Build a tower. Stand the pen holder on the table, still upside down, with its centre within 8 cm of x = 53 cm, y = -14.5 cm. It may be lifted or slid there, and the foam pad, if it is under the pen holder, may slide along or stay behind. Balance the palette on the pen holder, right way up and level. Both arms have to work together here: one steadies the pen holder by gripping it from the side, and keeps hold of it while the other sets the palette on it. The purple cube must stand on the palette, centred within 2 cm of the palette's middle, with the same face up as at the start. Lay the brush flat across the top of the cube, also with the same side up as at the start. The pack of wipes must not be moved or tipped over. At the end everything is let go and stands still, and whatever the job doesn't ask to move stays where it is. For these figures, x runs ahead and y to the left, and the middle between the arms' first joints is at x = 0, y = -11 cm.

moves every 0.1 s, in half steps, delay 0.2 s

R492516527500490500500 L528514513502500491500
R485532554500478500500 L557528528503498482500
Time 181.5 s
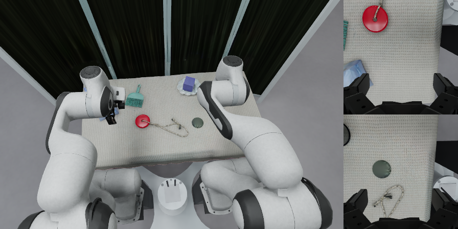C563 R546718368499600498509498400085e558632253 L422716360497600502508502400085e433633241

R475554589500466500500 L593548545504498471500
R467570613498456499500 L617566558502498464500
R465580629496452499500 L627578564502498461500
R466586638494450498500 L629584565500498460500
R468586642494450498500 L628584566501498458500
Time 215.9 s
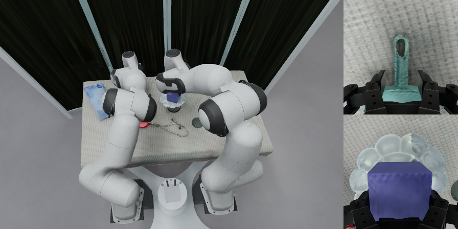C563 R496755416501600498595499468067e541635324 L431790449499600497599501483042e451671348

R495484506 L502514511505502496500
R495466506 L501514508
R499440504 L500512507503502500460
R504416498 L499508504502502501460
R527396488 L500502503500500500462
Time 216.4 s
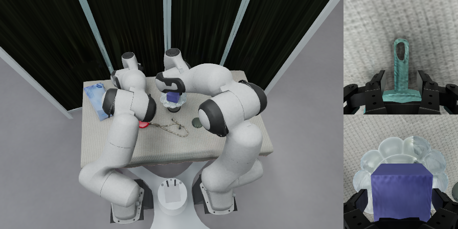C563 R495753418500600500595500468085e541634323 L431792450500600499598500483040e451672348

R546386479 L502500501500500500472
R581408466 L500500500500500500481
R608434456 L500500500500500500481
R631466446 L500484500500500500481
R644488436 L500468500
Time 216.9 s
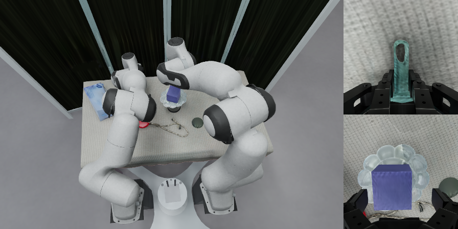C563 R501737419502600501595499468085e544631316 L431792450500600500598500482019e451672348

R646498430 L516438495
R641500429499498504500 L531410488
R635498431501498506500 L558378473
R632496434502496507500 L577358458
R623496440504496508500 L589350445495496504490
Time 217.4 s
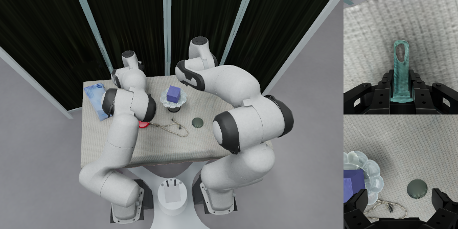C563 R529734412503600499594497467085e550627305 L434787453501600502598499481019e451670347

R615496444504496508500 L594350435493496502490
R592498451507496508500 L590354430493494502490
R571500459507496508500 L584358428493494502490
R538500469506496505500 L584366428493494502490
R514500475506496505500 L584370428493494502490
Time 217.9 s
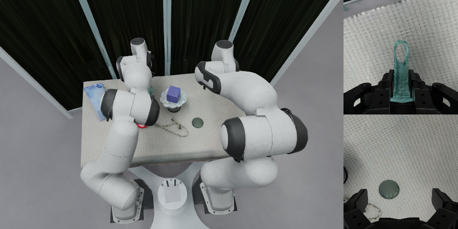C563 R553734405502600498594497467085e554625297 L453762450501600503598499479019e456657337

R499500482506494505500 L595388427495492504490
R495502484505494504500 L607404425494492505490
R494502485505494504500 L618434424494492505490
R495502486505496504500 L625458424494494505490
R495500486505496504500 L613484433495494506490
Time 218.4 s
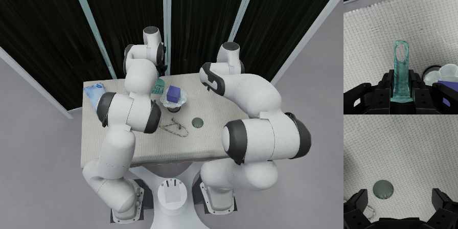C563 R557734403502600498594498467085e555625294 L474741442502600502598498480019e458648326

R496498489 L601502439495494506490
R495498494 L576508449496494505490
R494498498 L553510460496494505490
R496500502 L522506474498494506490
R498502503 L500502483498492506490
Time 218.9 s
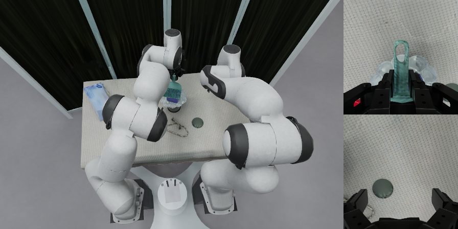C563 R557734402501600500595499469085e555625291 L497739434502600501598498479019e463647321

R499502504 L488498489498492506490
R499502504 L486496492500494507490
R500502503 L486496492500494507490
R500502503 L486496492500494507490
R500502503 L489496492499496504490
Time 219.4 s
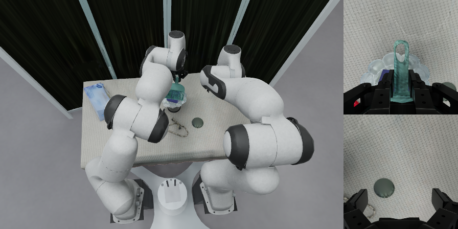C563 R556733401500600501595500469085e555625291 L501740431502600500598498480019e465647320

R500502503 L493496490
R500502503 L496496489
R500502503 L496496489
R500502503 L497496490
R499502504 L499496492
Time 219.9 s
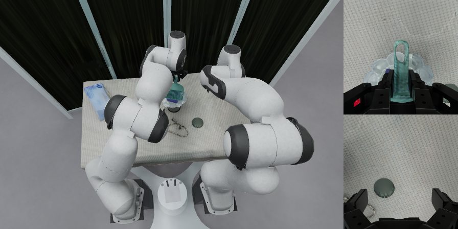C563 R556734401500600501595500469085e555625291 L500740431500600501598501482019e465647320

R499500504 L498496493
R499498504 L498496496
R499498504
R500498503
R500498503
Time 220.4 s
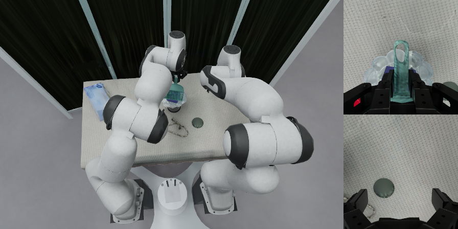C563 R556734401500600500595500469085e555625291 L500740430500600500598500482019e464646320

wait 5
L502510504
L504520505
L505528506
L506534509
L507536510
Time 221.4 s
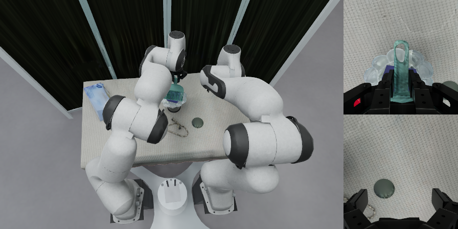C563 R556734402500600501595500469085e555625291 L499740430500600499598500482019e464646320

L509534512
L510530513
L510526513
L513520512
L513516512
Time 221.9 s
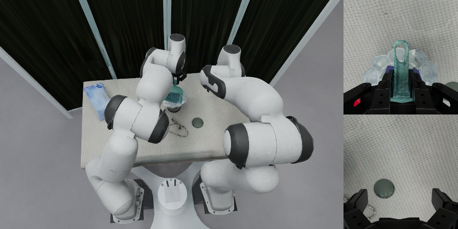C563 R556734402500600501595500469085e555625291 L498744429498600499598502482019e465647320

L513512512504500495520
L513510512504500495520
L512510511502500497520
L510510510501500496511
L507492508
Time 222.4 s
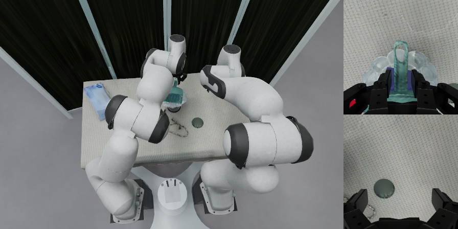C563 R556734402500600501595500469085e555625291 L499745430498600500598502482032e465647320

L504472508
L487446500501500498511
L474426491498500499511
L438420469497500500537
L405418451496502502529
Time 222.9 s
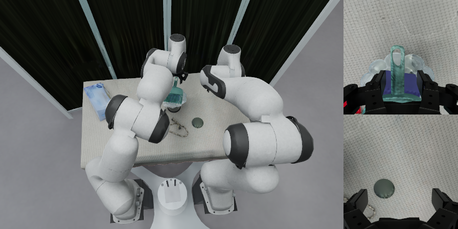C563 R556734402500600501595500469085e555625291 L500743431500600501599500483046e464647320

L388426436496502502533
L384436425496502499524
L401448425496502499514
L419460431496504499505
L448474446
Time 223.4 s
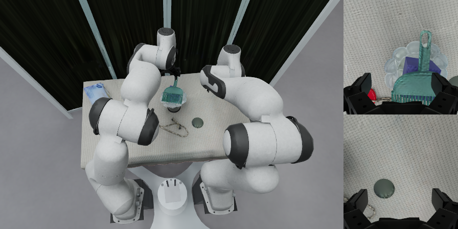C563 R556734402500600501595500469085e555625291 L486731427500600502599500484082e456639314

L471484463
L483492472
L489496482
L489496484
L490494487
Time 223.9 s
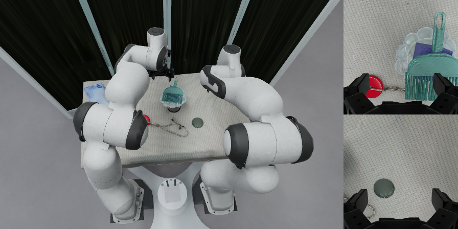C563 R556734402500600500595500469085e555625291 L479728421501600500599499484085e449634308

L491492488
L494492491
L495494494
L495498496
hold
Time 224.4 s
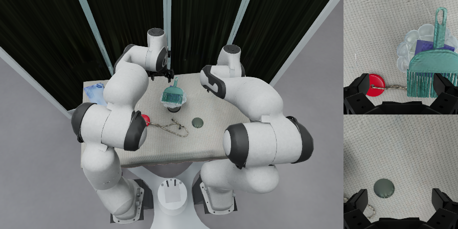C563 R556734402500600500595500469085e555625291 L478727420500600500598500482085e448633307

hold
hold
hold
hold
hold
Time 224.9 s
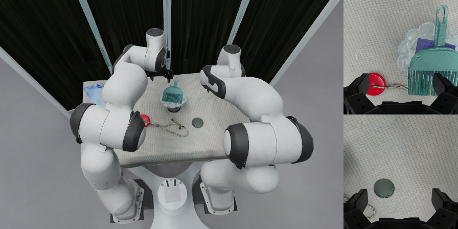C563 R556734402500600500595500469085e555625291 L477727419500600500598500482085e448633307

hold
hold
hold
hold
hold
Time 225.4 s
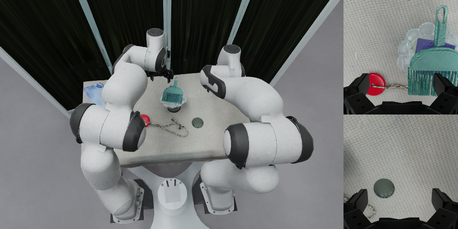C563 R556734402500600500595500469085e555625291 L477727419500600500598500482085e448633307

hold
hold
hold
hold
hold
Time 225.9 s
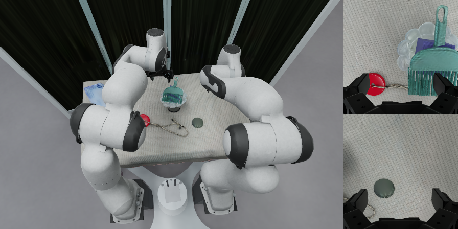C563 R556734402500600500595500469085e555625291 L477727419500600500598500482085e448633307

done
